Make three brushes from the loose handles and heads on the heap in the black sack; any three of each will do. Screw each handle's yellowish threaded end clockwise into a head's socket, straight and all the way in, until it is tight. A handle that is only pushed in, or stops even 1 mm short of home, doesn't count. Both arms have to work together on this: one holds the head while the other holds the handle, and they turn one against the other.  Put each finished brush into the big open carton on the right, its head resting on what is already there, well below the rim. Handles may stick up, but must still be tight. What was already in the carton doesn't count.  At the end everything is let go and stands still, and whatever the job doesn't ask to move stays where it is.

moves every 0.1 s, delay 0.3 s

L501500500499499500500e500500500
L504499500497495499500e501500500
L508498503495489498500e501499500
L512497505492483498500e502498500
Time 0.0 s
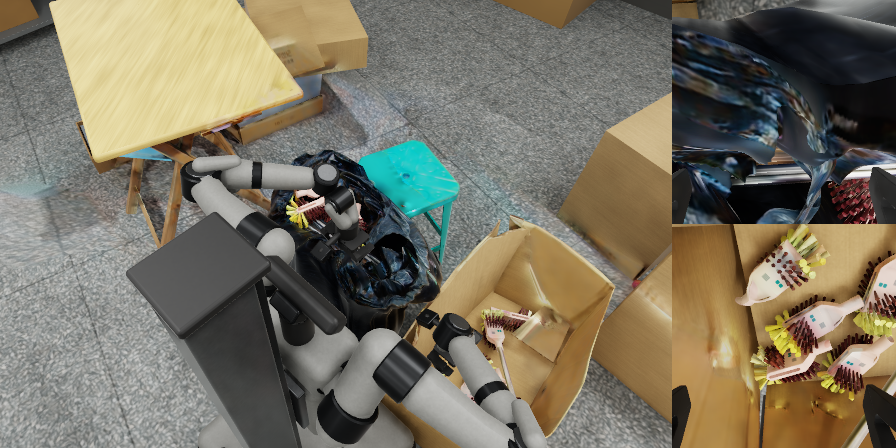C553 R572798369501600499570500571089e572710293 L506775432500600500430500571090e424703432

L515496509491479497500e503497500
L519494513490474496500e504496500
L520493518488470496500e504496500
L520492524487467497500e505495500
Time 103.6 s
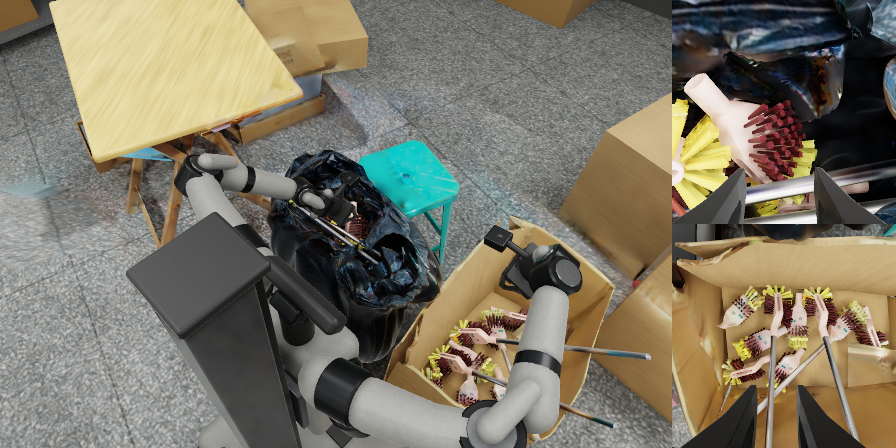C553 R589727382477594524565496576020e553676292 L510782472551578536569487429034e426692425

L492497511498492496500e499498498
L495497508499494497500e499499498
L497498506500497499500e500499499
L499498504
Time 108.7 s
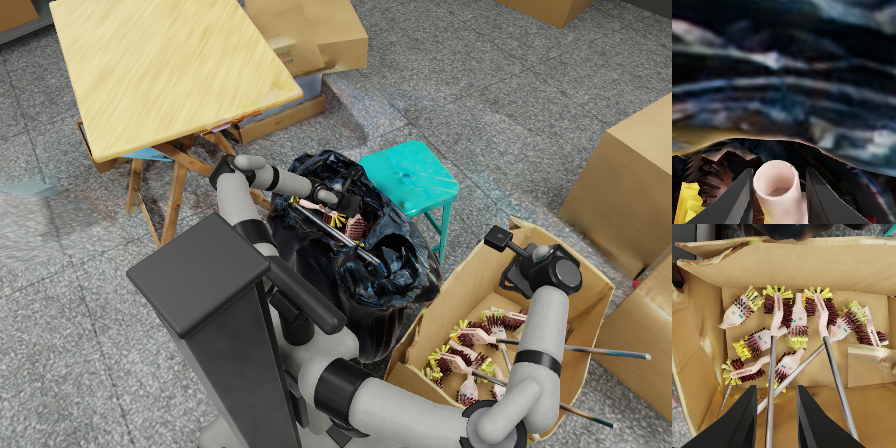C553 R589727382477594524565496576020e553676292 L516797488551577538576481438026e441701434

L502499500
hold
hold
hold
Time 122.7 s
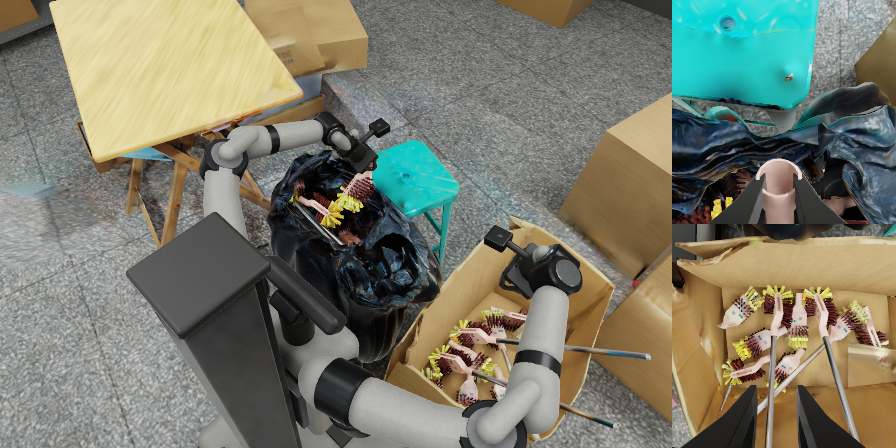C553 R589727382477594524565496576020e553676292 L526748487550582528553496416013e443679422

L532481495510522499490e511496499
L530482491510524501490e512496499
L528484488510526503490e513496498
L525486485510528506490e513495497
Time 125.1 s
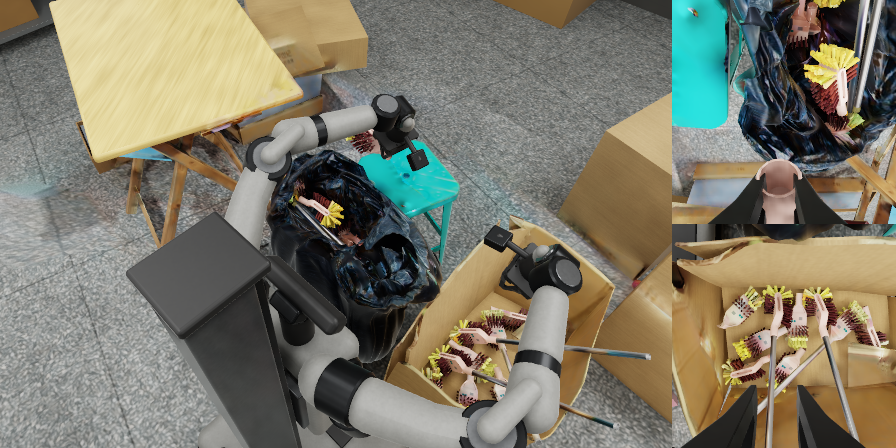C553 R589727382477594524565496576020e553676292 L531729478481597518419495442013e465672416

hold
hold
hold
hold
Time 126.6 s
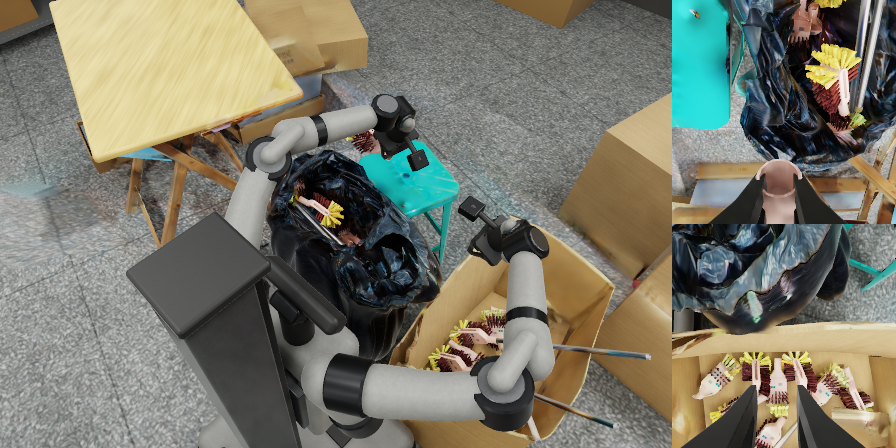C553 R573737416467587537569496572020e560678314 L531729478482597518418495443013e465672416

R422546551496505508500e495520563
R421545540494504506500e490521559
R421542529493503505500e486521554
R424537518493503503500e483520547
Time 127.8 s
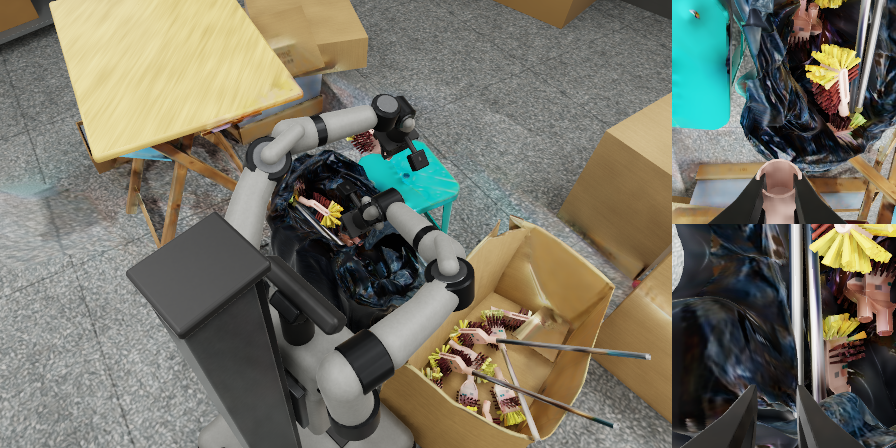C553 R504771450456584530577519561020e552694363 L531729478482597518418495443013e465672416

R503501500
R503501500
R503501500
R502501500
hold
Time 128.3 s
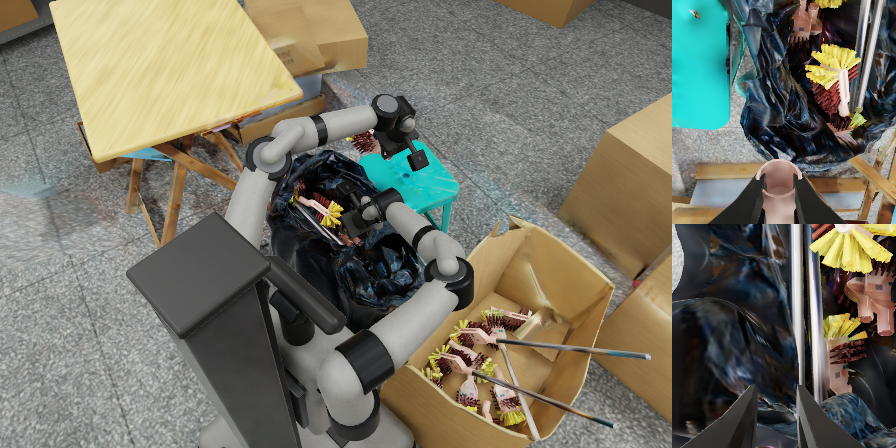C553 R505772450456585530578519560020e551695364 L531729478482597518418495443013e465672416

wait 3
R493511507
R486522514
R479527515
R474526516501497500500
R478524518
R479523516
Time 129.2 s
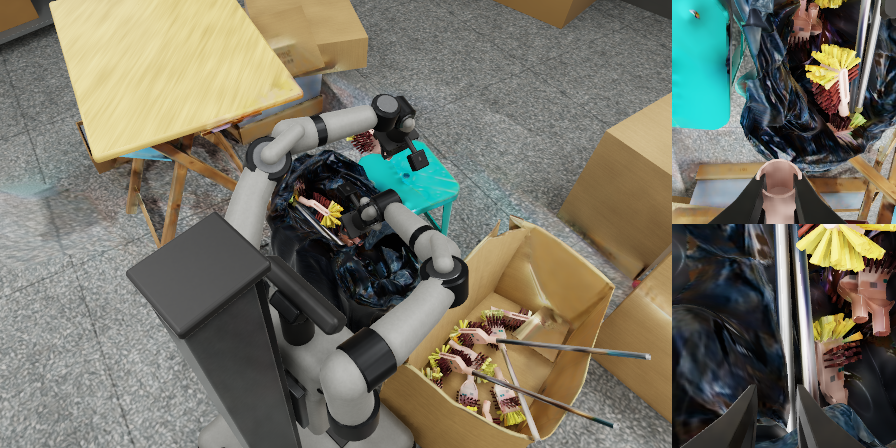C553 R503779454457585530579519558020e549699368 L531729478482597518418495443013e465672416

R484514510
R488512507
R493513505
R494515503
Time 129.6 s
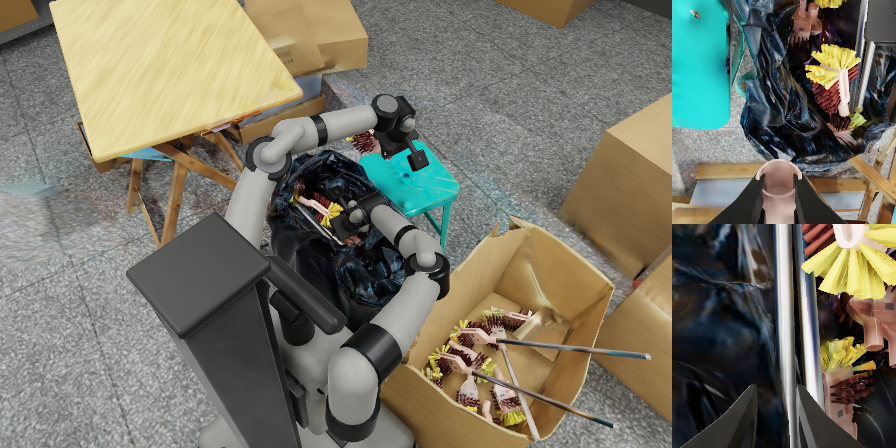C553 R497788459457585530578519559020e543706374 L531729478482597518418495443013e465672416

R493511503
R493508504
R495506503
R495505503
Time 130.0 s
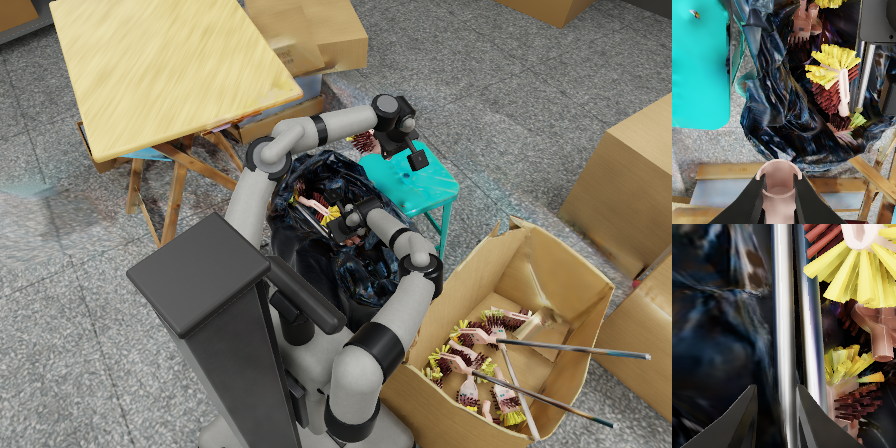C553 R496793460457585530579519559020e542710376 L531729478482597518418495443013e465672416

R495504503
R495504502
R495504502
R495504502
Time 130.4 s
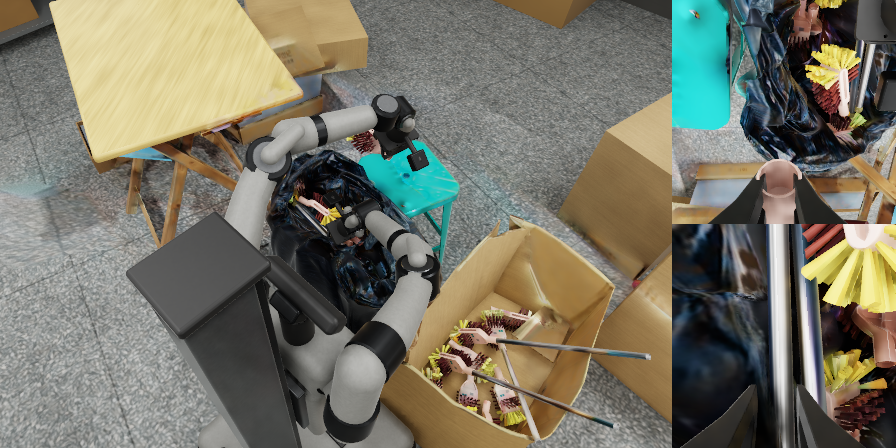C553 R495796461458585530579518559020e541712377 L531729478482597518418495443013e465672416

R495501502
R495499501
R496498501
R496498501
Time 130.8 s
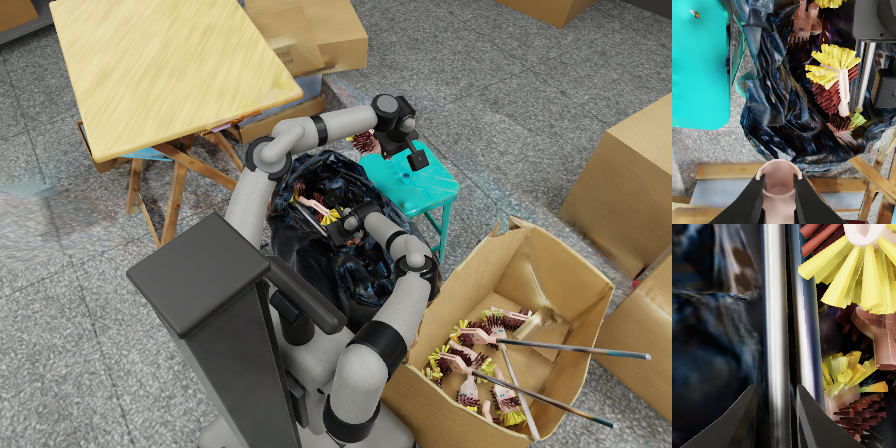C553 R495798462458585530579518559020e540713378 L531729478482597518418495443013e465672416

R496498501
R496499501
R497499501
R498499501
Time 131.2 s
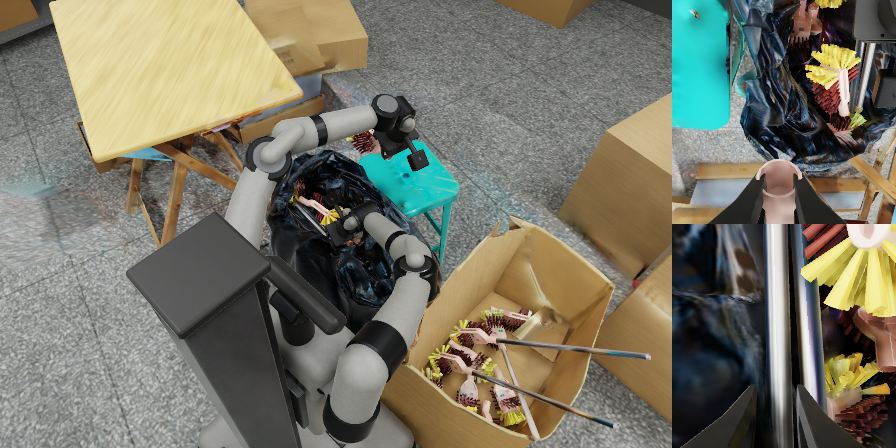C553 R495798462457585530578518559020e540713378 L531729478482597518418495443013e465672416

hold
hold
hold
hold
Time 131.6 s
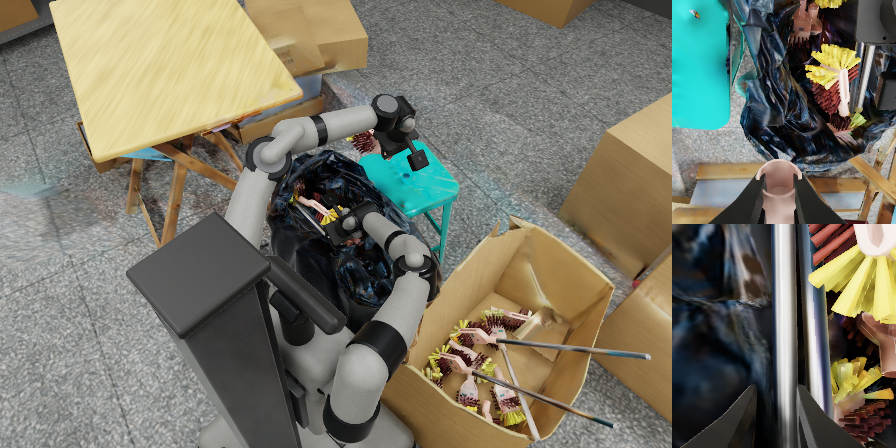C553 R494797462457585530578518560020e539713378 L531729478482597518418495443013e465672416

hold
R500503500500499501500
R500507499
R500510499
R499510498
R498508499
R499505499
R500505499
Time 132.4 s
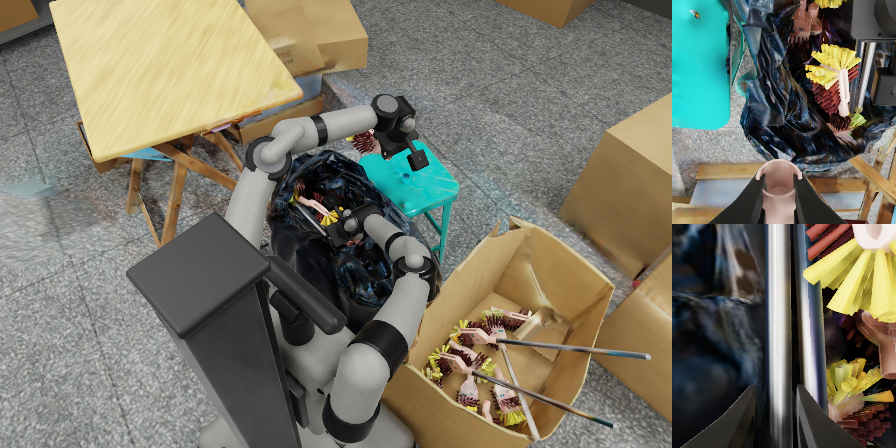C553 R494800462456585530577519560020e539715378 L531729478482597518418495443013e465672416

R500506499
R500508499
R500508499
R500505499
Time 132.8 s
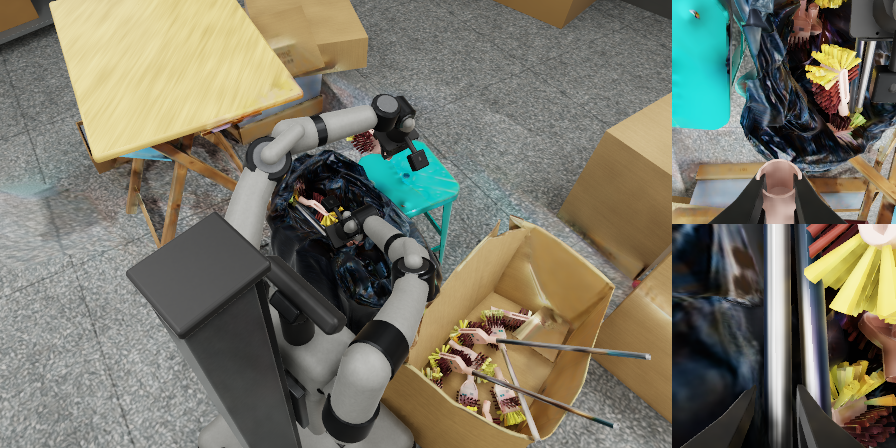C553 R494801462456584530577519561020e539716378 L531729478482597518418495443013e465672416

R500503498500499499480
R500502498500499499480
R502503498500500498486
R502502499500500499487
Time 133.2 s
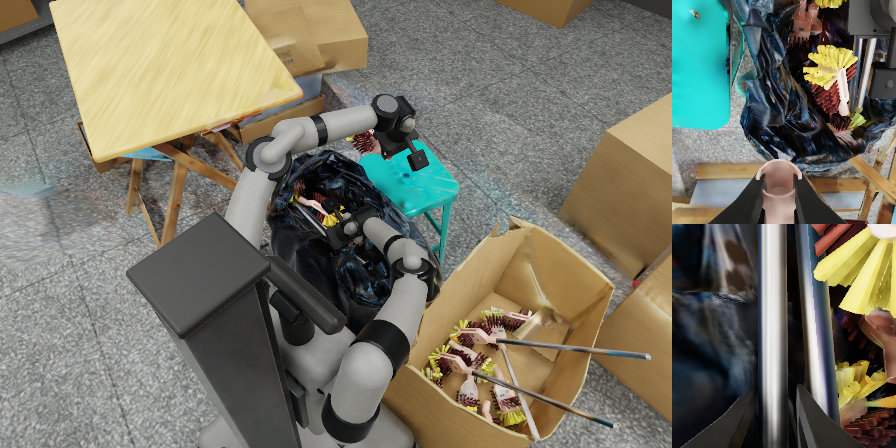C553 R493803462455584530577520561014e539717378 L531729478482597518418495443013e465672416

R502502499500501499487
R501502498
R502502499
R501502498
R500502498
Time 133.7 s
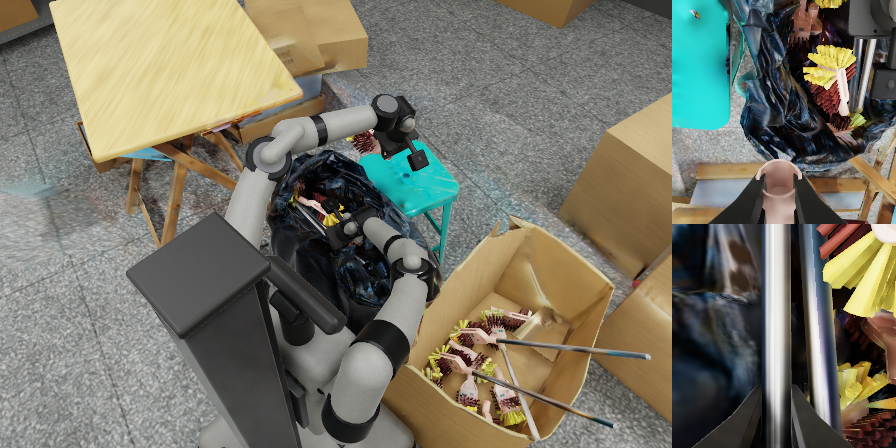C553 R494803462455584530577519561014e539717378 L531729478482597518418495443013e465672416

R500502498
R500502499
R500502498
R500502498
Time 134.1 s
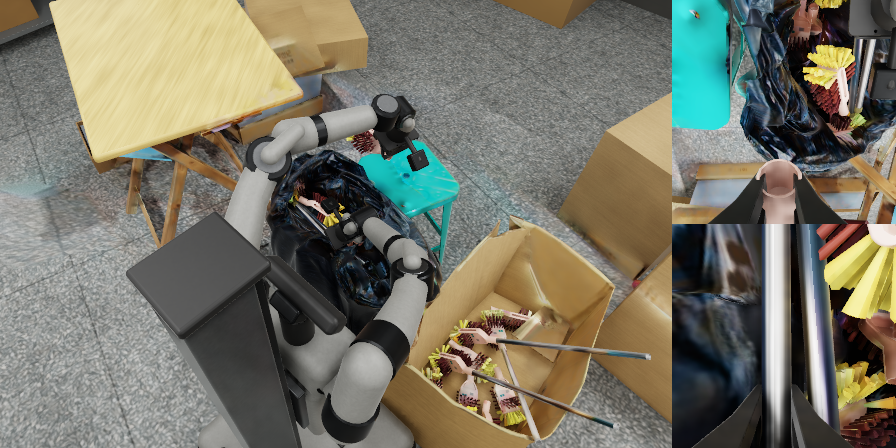C553 R494803462456585530577518561014e538717379 L531729478482597518418495443013e465672416

R500502498
R500502499
R500502498
R500502498
R500502499
R506499502499495500490
R512496506499491499490
R516482501503494495490
R514468494507498491490
R514460487511498489490
R522461487514498486490
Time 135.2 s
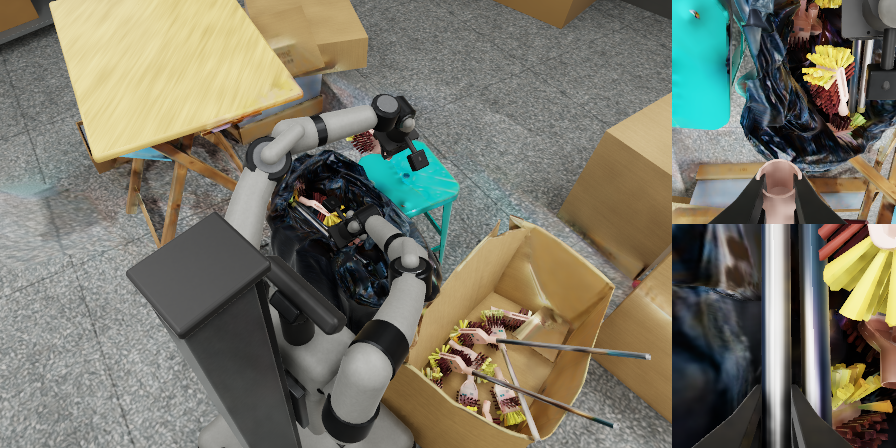C553 R496802463454585527573518566014e539715378 L531729478482597518418495443013e465672416

R524461486516498485490
R522461485516498486490
R522464484515498486490
R524464486515498485490
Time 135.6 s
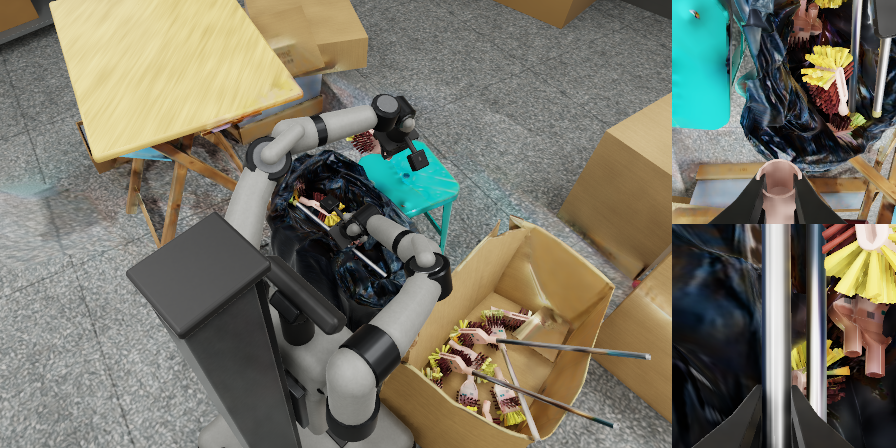C553 R501787456469586541570492571014e546701370 L531729478482597518418495443013e465672416

R525465487515498485490
R526465488515497485490
R528470490515500484490
R527472492515502484490
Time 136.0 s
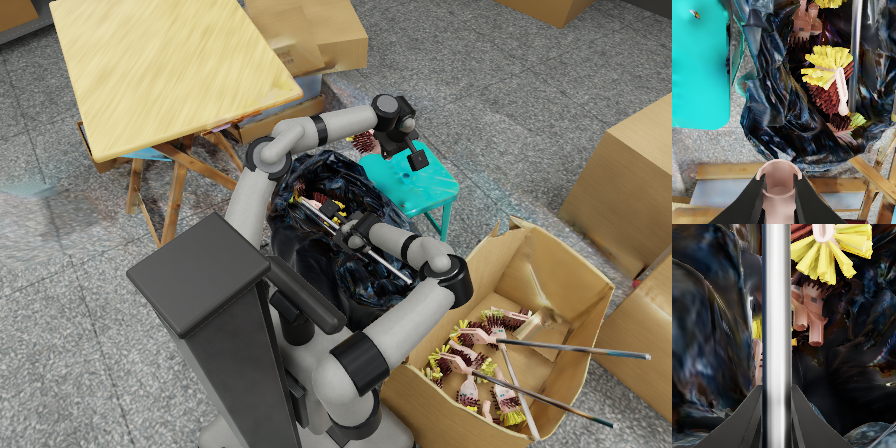C553 R507776450481582554565469570014e550690362 L531729478482597518418495443013e465672416

R524475492514502485490
R526476493514502484490
R531476495510500486490
R519482499506499492490e466468492 Le501500500
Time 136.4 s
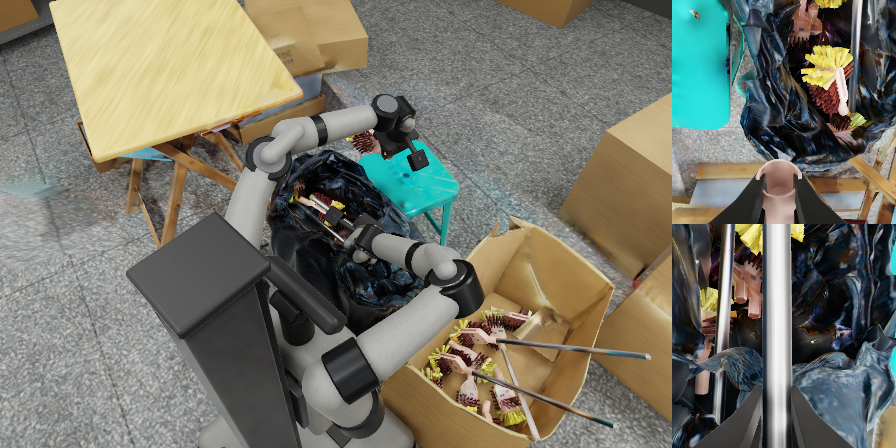C553 R516766445497572569555444561014e550681353 L531729478482597518418495443013e465672416

R508489502503500497490e472477498 Le501500500
R499491505502500497490e488492501 Le501500500
R495493506e506503500 Le500500500
R499498502
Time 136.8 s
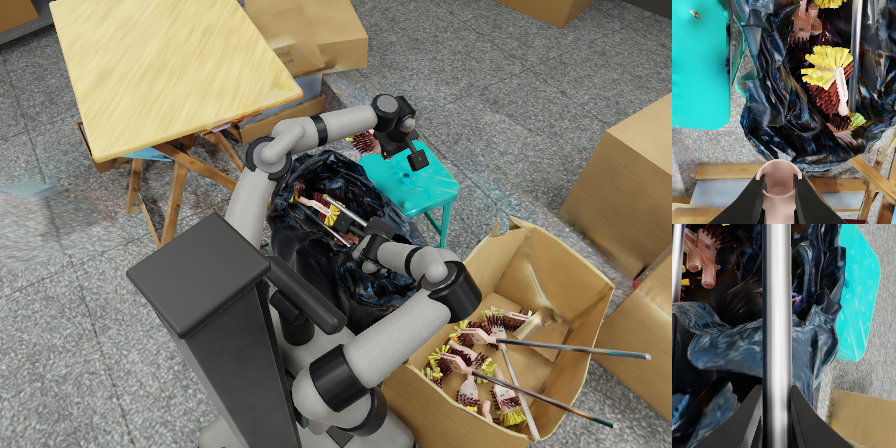C553 R526761442506565576547431555014e545674348 L531729478482597518418495443013e465672416

R499497502e497498500 Le501500500
R499496502e501500499 Le501500500
R501498501e508505499 Le500500500
Re513508498 Le501501500
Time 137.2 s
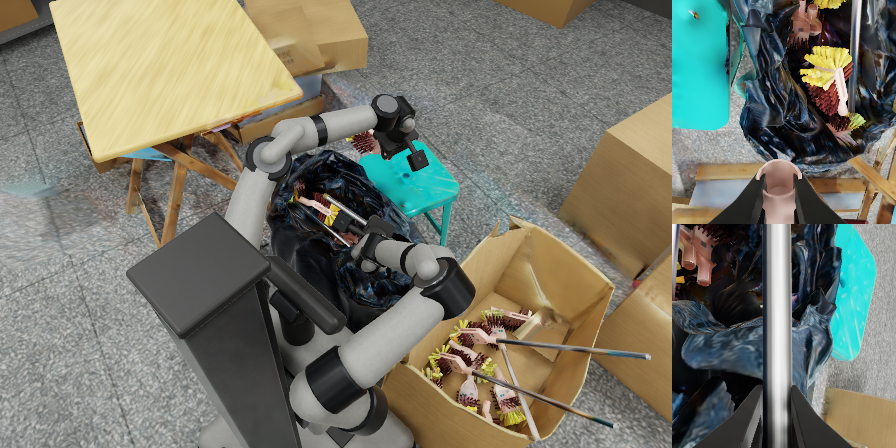C553 R525760443507564576546430555014e543673348 L531730478482597518418495443013e465672416

Re514508498 Le501501500
Re512507499
Re512508499
Re512508499
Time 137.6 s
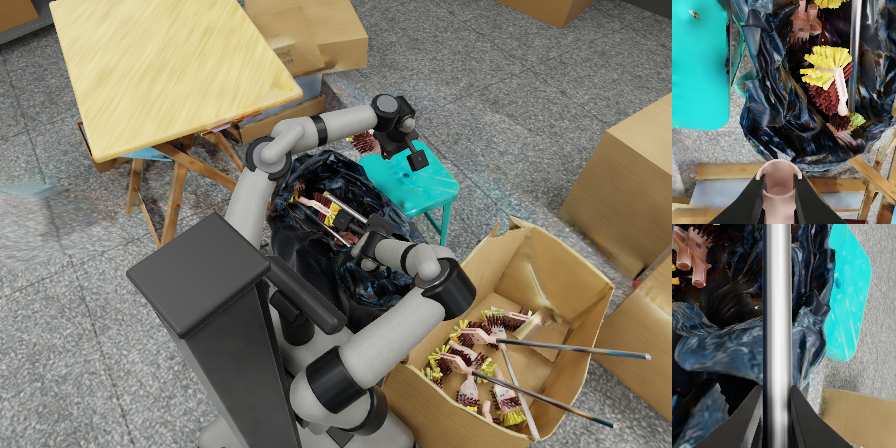C553 R525759443507564577546430554014e543673348 L531729478482597518418495443013e465672416

Re512508499
Re511508499
Re511507499
Re511507499
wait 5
R513493503504497493490
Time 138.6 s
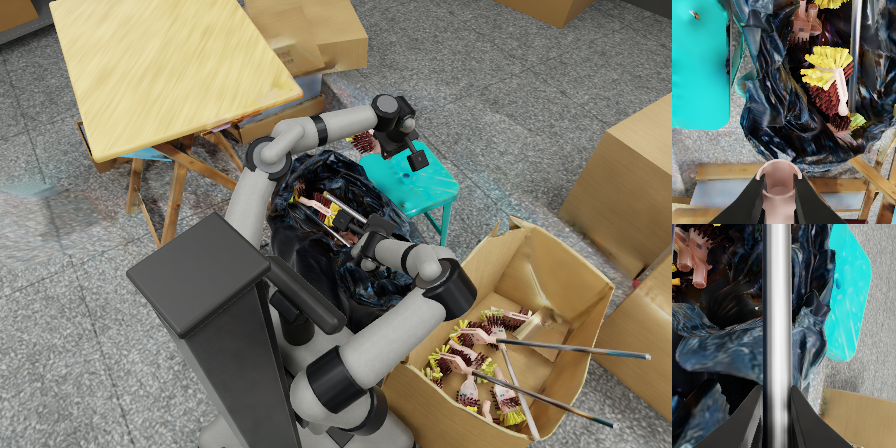C553 R525759443507564577546430554014e544673348 L531729478482597518418495443013e465672416

R526486506507494487490
R535483506509494485490
R538482504509494485490e523509482
R537484500509495487490
R532485496508494487490
R527488494510499487490e541532475
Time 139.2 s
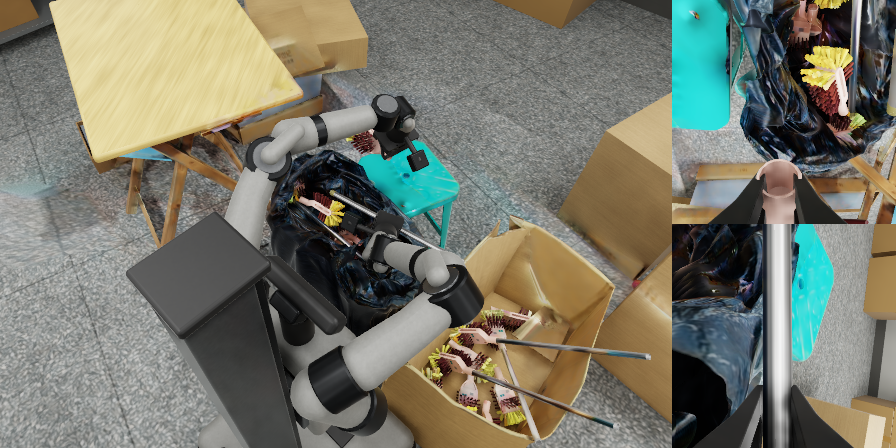C553 R534753446510554584527418550014e547674344 L531729478482597518418495443013e465672416

R524490492513504489490e555553474
R522497488513506494490
R525502484511506493490
R522496486513506491490e526549479
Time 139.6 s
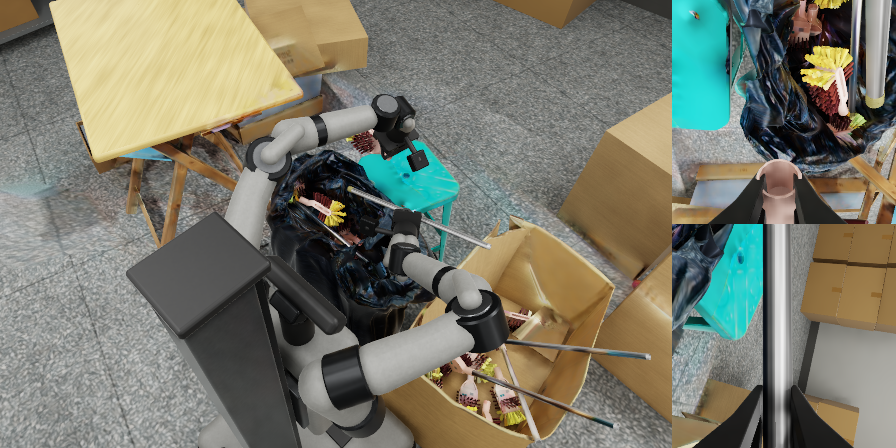C553 R545744446515536592506407535014e558681336 L531729478482597518418495443013e465672416

R520490488515505491490e520547481
R520497485512505492490
R522497484512506492490
R519489486515505491490e508539482
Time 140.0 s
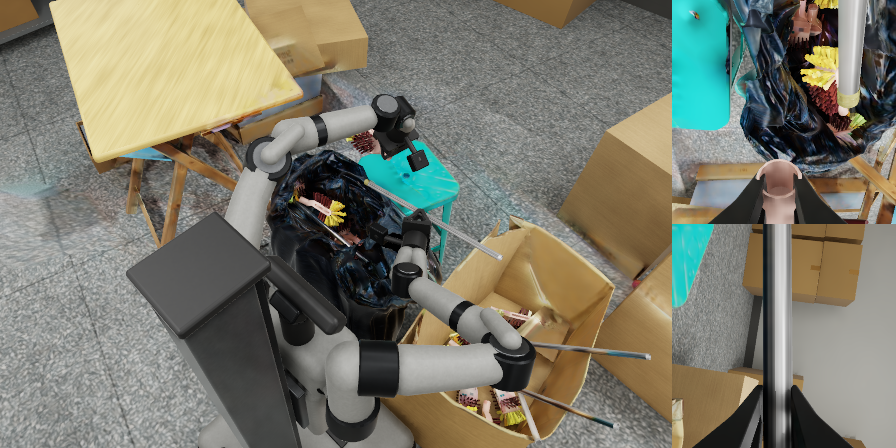C553 R554739441526509596493401512014e572702327 L531729478482597518418495443013e465672416

R519492486514505491490
R518497487512506491490
R516494489513505491490
R511491493513503490490e499537491
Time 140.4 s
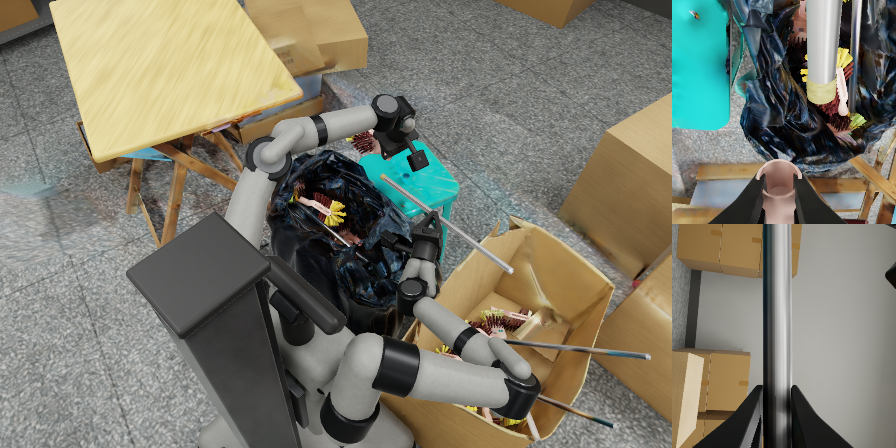C553 R561735436532489594481402495014e576715321 L531729478482597518418495443013e465672416

R509494495511502489490
R504496501509501487490
R499493505509500486490
R493489508510499486490
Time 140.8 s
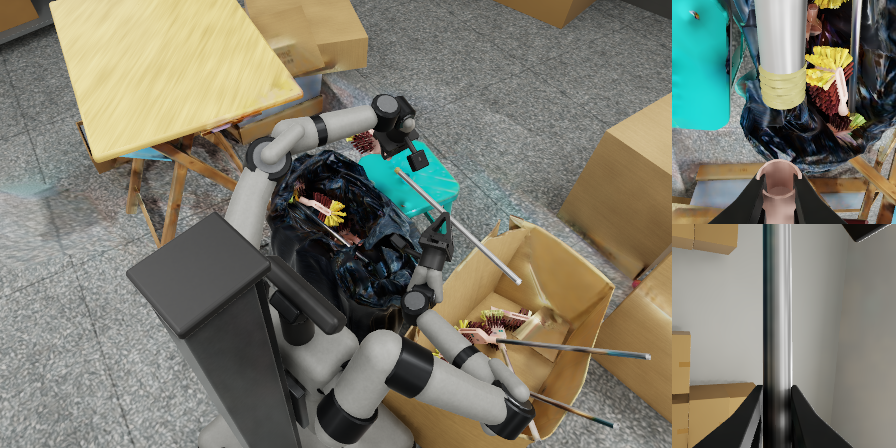C553 R567728431533463586464410475014e577730317 L531729478482597518418495443013e465672416

R491488509511498486490e494531509
R493495509506499492490e494527506
R494504508
R494506508
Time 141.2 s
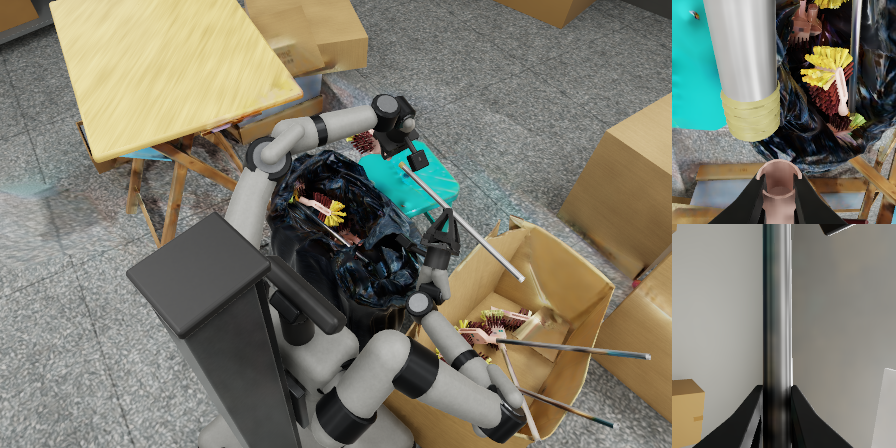C553 R567724432525446580447423465014e576737318 L531729478482597518418495443013e465672416

R496504507
R496504507e494519499
R495504507e493523499
R496505506
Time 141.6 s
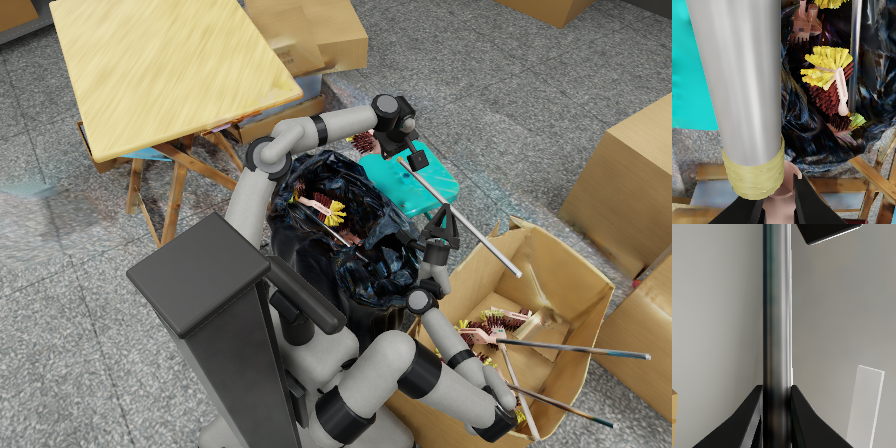C553 R566722434523441577444427461014e574745320 L531729478482597518418495443013e465672416

R495503505
R496501504
R497502503
R497502503
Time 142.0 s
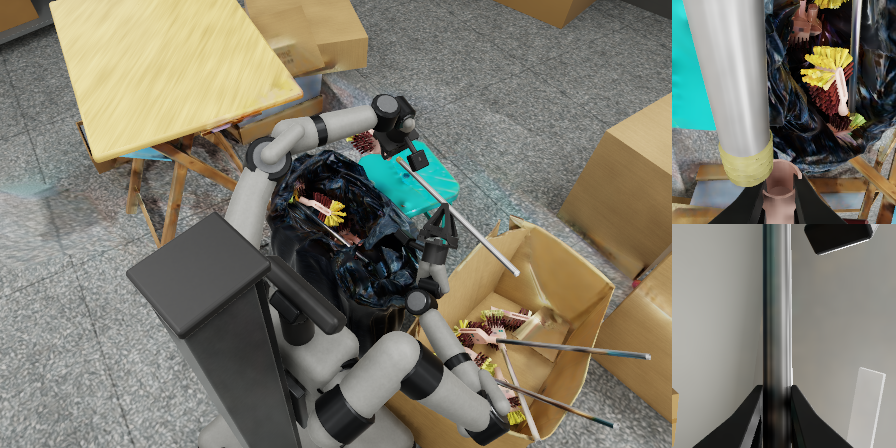C553 R565724435523441578443427462014e572749320 L531729478482597518418495443013e465672416

R497502503
R497501502
R498500502
hold
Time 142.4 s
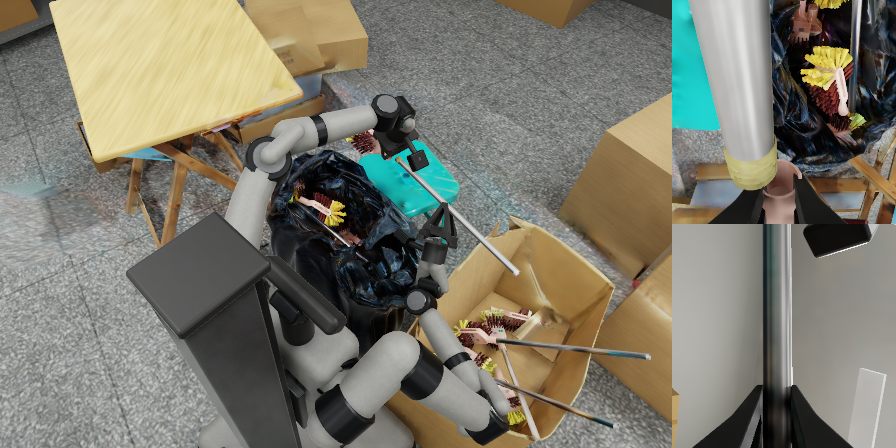C553 R565724435523442578443427462014e572749320 L531729478482597518418495443013e465672416

hold
hold
hold
L504496500
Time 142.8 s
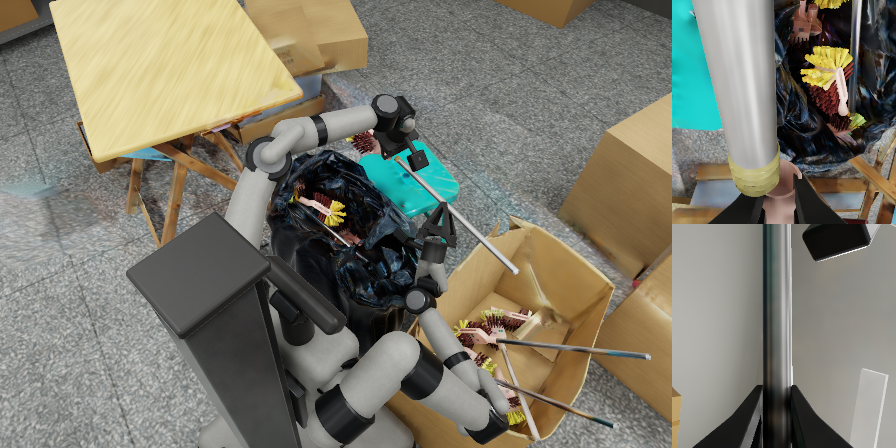C553 R565724436523442578444426462014e572749320 L531729478482597518418495443013e466672416

L508492500
L507494500
L505497497
L502500497e507498494
L502500497e507497493
L503498497
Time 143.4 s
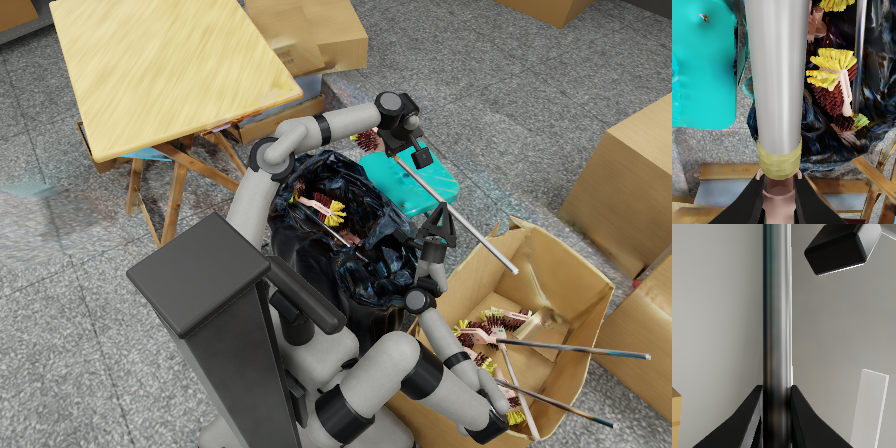C553 R564724436523442578444426462014e572749320 L534727478483597518418496443013e467672416

L505497496
L503498497
L503499496
L504499495
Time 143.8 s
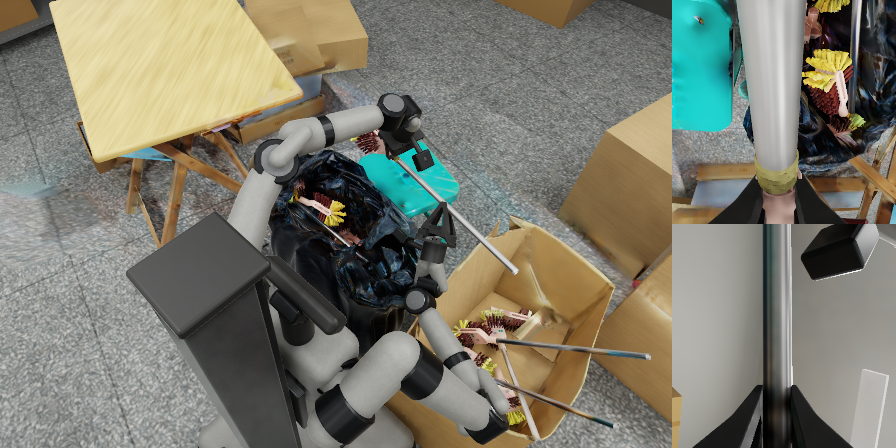C553 R564724436523442578444426462014e572749320 L534728477481597518418494443013e469671414

L504500495e506497493
L504500495e507497493
L505498496
R501499499 L505498496
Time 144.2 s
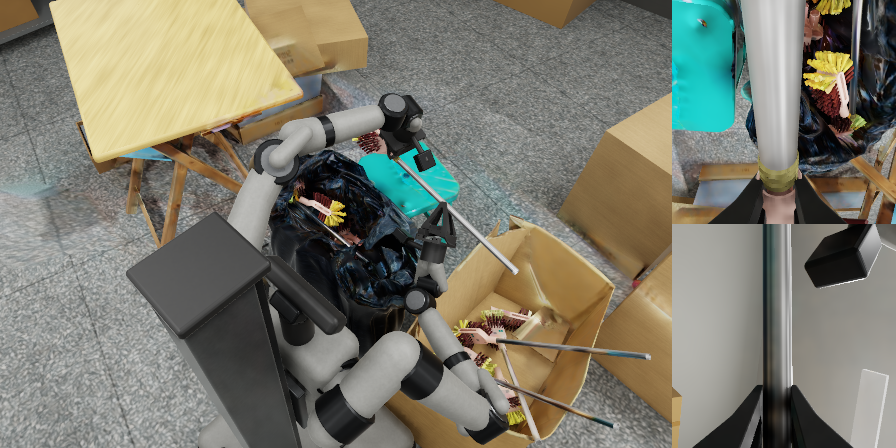C553 R564724436523442578444426462014e572749320 L535727475482597518418495443013e470671413

L503498498
L502499499
hold
hold
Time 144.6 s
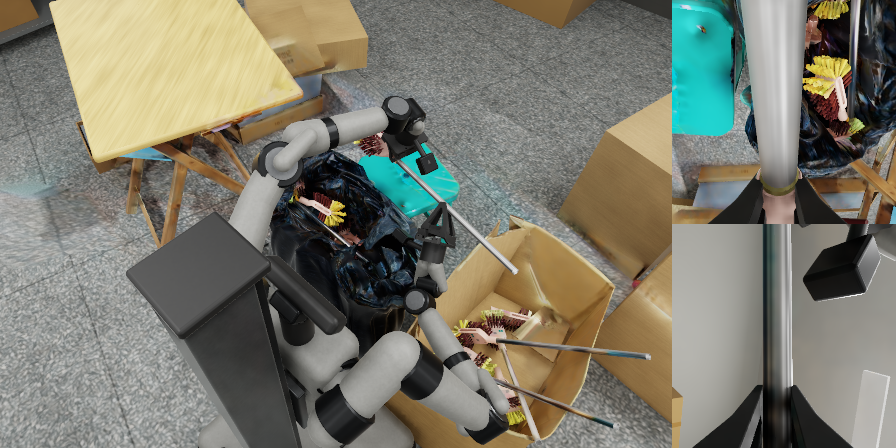C553 R564724436523443579444426462014e572749320 L536728474481597518418494443013e471670412

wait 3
R500500501495500507490 L501499500503499496490
R500501502490500514490 L501499500505499493490
R497500502488499517490 L500499498506500491490
R498500502488500516490 L500500499506500490490
R498501502488500517490 L501500498506501490490
R498501502487500517490 L501500498505500491490
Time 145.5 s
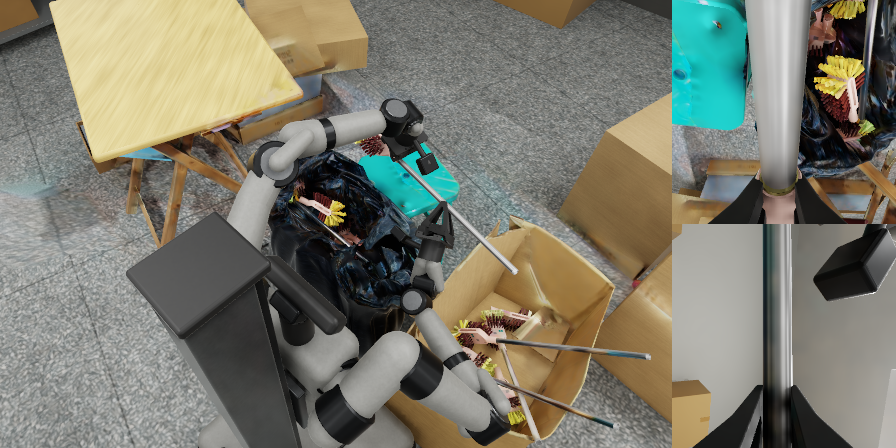C553 R564724436530452583454417469014e573748319 L537727474487596523419503442013e468669411

R498501501487500517490 L501500497505500491490
R499502501487500517490 L502500496505501491490
R499503500487499517490 L501501496505501491490
R499503501487499517490e506479503 L501500496505501491490
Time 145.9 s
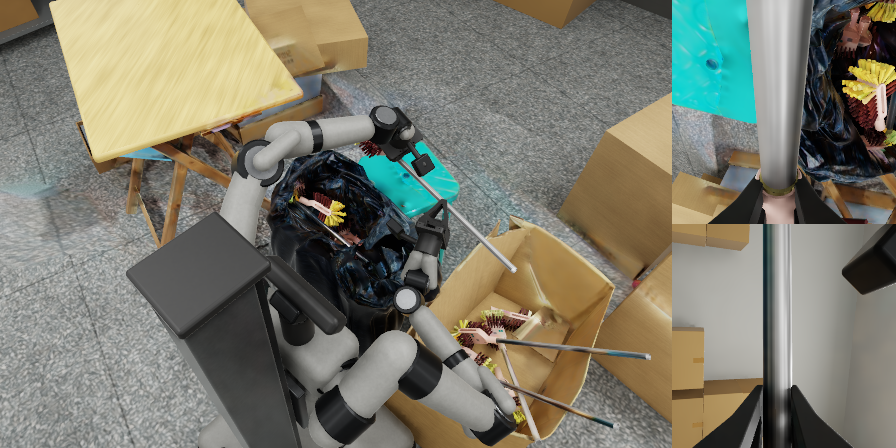C553 R564724437540478589478404486014e574743319 L537727475502594533421522443013e461666409

R499502500487500517490e506478505 L502498497506501490490
R499500500487500516490 L502498497506500490490
R499502500487500517490 L502499497506500490490
R499505500487500518490 L501499498506500491490
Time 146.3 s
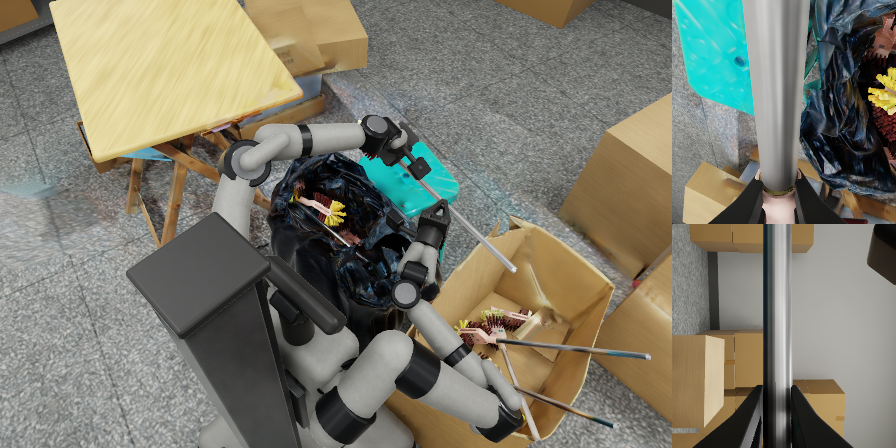C553 R564725437542503591502400502014e576738319 L537728475514590541424536446013e455665408

R497504500487500518490 L501498498506500491490
R497504500487500518490e503484510 L501497498506500490490
R496503500487499517490 L501497499506501490490
R496503500487499517490 L501497499506501490490
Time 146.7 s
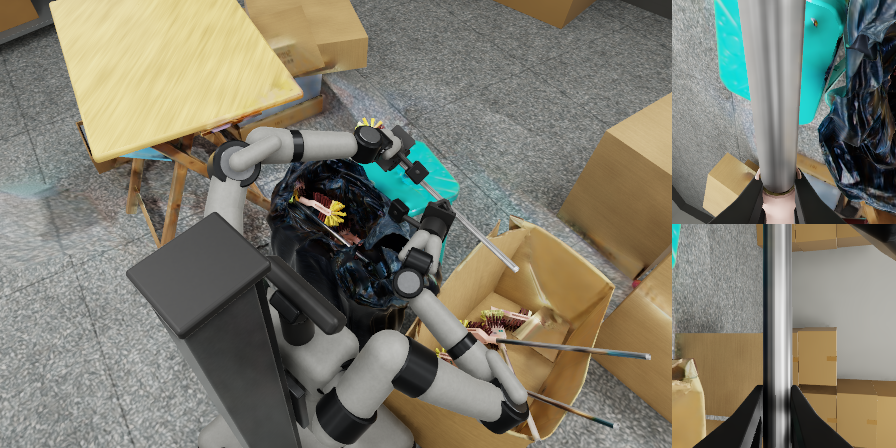C553 R565726437539528588525405519014e577733322 L538728475525583549430550450013e451665407

R495504500487499518490 L500498499507500490490
R495504501486499518490 L500498500507500490490
R494504500487499518490 L500498500506500491490
R495503500487499518490 L501498499506500490490
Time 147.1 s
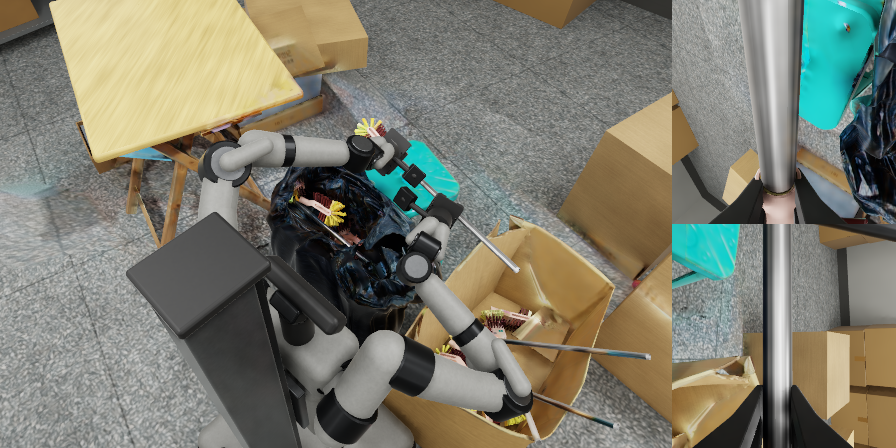C553 R565726437532548582544416532014e578729325 L538727474535576556436562455013e447665407

R495504500487500518490e500483511 L501500499506500490490
R495504500486500518490e499480511 L501500499506500491490
R495502499487499518490 L502498499506500491490
R494502499487499519490 L502498499507501490490
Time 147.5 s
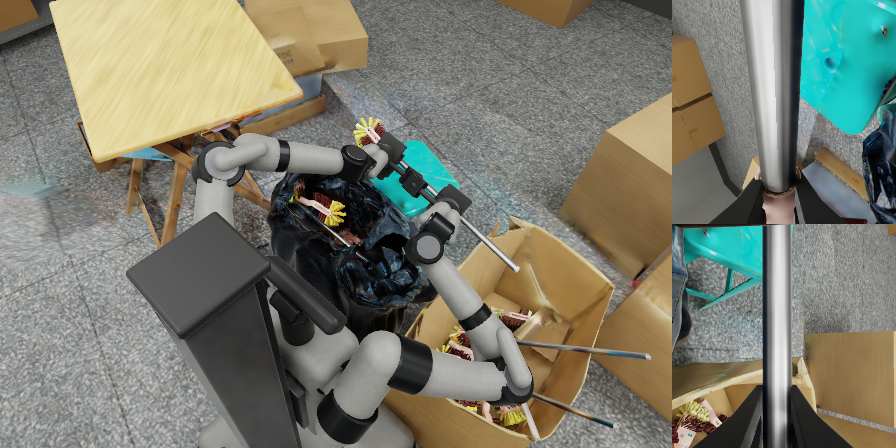C553 R565726437518566573562435544014e578725330 L538727475544565563446574461013e444666408

R493503499487499519490 L502499499507501490490
R493502499487499519490 L501500499506500490490
R493502498487499519490 L501498499506500490490
R493501498487499519490e495475508 L502498499506501490490
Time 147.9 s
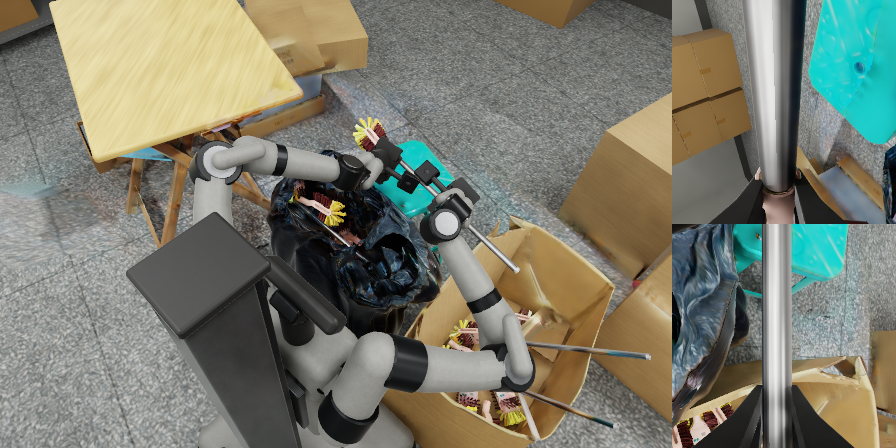C553 R564727437498581558576463554014e578717334 L539727475552551569457585469013e442668410

R493500498487499519490e494472507 L502497499507501490490
R495498499488499517490 L502496499507500489490
R494499499487499517490 L501498499506500490490
R494500499487499518490 L500499499506500490490e483534531
